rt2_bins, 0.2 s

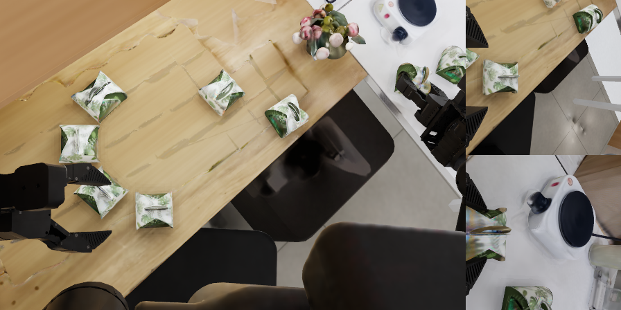R 509 -427 40, 74 -10 -67, -14 -99 0, 55. L 151 237 158, 9 -67 -74, -99 -13 0, 69. Camera 112 215 841, 20 -25 -95, 6 -96 27

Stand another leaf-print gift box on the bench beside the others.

0 127 128 157 129 129 129 138 128 128 128 128 128 128 90
